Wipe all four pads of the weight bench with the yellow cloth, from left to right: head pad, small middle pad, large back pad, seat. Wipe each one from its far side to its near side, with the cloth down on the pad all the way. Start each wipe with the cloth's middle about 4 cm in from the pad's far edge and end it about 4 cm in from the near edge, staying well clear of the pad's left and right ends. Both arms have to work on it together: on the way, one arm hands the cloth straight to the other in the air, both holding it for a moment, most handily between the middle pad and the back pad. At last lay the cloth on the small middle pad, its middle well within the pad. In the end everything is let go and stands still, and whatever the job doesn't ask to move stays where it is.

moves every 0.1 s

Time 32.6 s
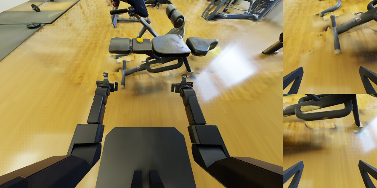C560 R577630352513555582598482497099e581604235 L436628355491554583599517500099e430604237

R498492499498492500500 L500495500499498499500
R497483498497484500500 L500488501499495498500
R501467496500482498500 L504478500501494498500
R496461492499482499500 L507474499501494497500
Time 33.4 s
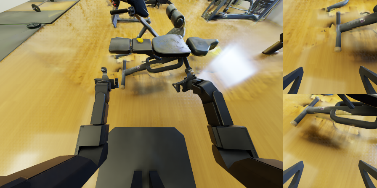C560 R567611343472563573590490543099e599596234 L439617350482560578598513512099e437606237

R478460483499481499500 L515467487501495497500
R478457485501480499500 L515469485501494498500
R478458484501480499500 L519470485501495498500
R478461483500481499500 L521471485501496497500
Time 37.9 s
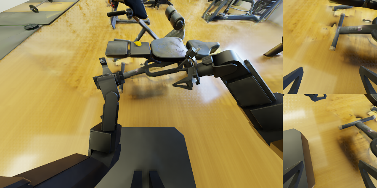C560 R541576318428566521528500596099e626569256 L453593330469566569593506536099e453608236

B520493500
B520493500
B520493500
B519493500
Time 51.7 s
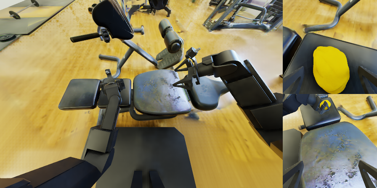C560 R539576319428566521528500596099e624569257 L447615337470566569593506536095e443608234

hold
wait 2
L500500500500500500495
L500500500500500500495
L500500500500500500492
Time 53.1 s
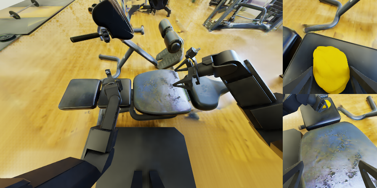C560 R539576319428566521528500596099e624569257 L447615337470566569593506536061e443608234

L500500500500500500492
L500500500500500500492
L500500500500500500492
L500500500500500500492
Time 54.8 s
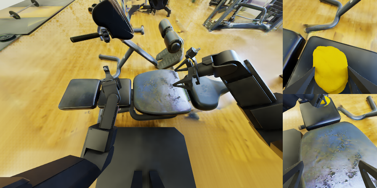C560 R539576319428566521528500596099e624569257 L447608336470567568593506536053e443608236

L500494502
L500497501
hold
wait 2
L493495501500505500500
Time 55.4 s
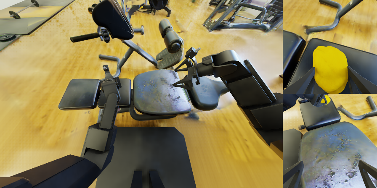C560 R539576319428566521528500596099e624569257 L448607336471566569594506534053e441607236

L485491501500511500500
L468487502501510500500
L458488501501508500500
L466491501500505501500
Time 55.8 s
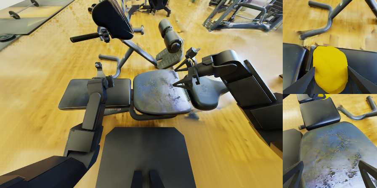C560 R539576319428566521528500596099e624569257 L440604338483567573598505519053e427604235

L466495500500504501500
L467498502500507499500
L457499500499505501500
L455503500498505501500
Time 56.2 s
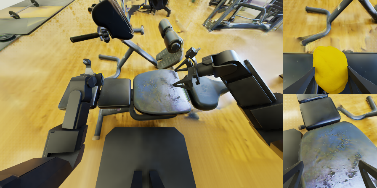C560 R539576319428566521528500596099e624569257 L428599339491565576600505508053e413599233

L458511500497506500500
L457514498496505500500
L454516497496504500500
L455518498497505500500
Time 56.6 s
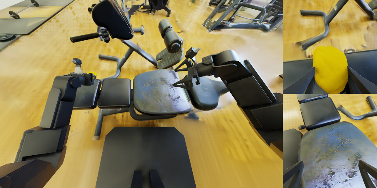C560 R539576319428566521528500596099e624569257 L414599341502564577600506493053e399590230

L455520498496504500500
L456524497496505500500
L458525498497506499500
L463525495495503499500
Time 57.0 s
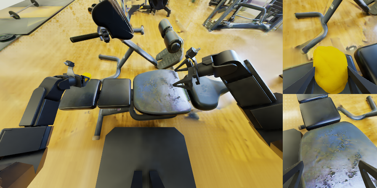C560 R539576319428566521528500596099e624569257 L401604342511564576598507480053e390581228

L468528495495504499500
L477528498497508498500
L478530497496504499500
L485523498497502499500
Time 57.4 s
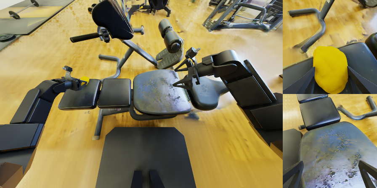C560 R539576319428566521528500596099e624569257 L394612341519565573595506469053e385576228

L495514492
L495513484497498499500
L497511471497498499500
L498513459497499499500
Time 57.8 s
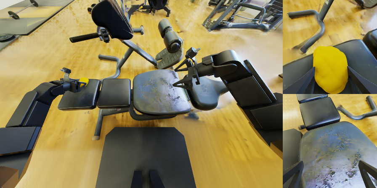C560 R539576319428566521528500596099e624569257 L393612337520564574595506469053e384575224

L499513455497500499500
L500513455496499499500
L499513461496499500500
L501513461497499499500
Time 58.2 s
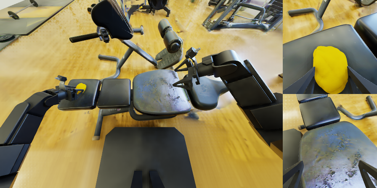C560 R539576319428566521528500596099e624569257 L394612323520564574595507469053e384573211

L500513457496499499500
L500513460496499499500
L500512461497499498500
L500512458497498498500
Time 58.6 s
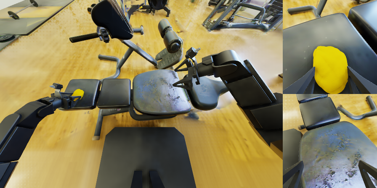C560 R539576319428566521528500596099e624569257 L393613313520564574594508468053e384570201

L501512467496498498500
L503511474497498498500
L501510475498498498500
L501505477497498498500
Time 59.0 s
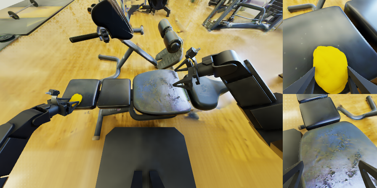C560 R539576319428566521528500596099e624569257 L394613303519565573595507468053e386567192

L500498486497499498500
L500485493
L498474496
L498478499
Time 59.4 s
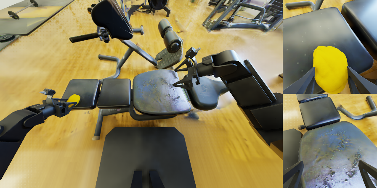C560 R539576319428566521528500596099e624569257 L394607301521566572595505468053e385565190

L498491499
L498502496
L498503495
L498503495
L498503496
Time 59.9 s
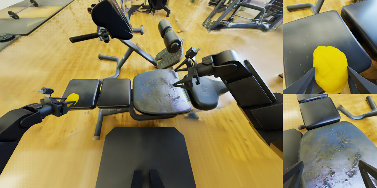C560 R539576319428566521528500596099e624569257 L394606300520566572595506468053e385564189

L498501498
hold
L499501499
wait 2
L507499505499504500500
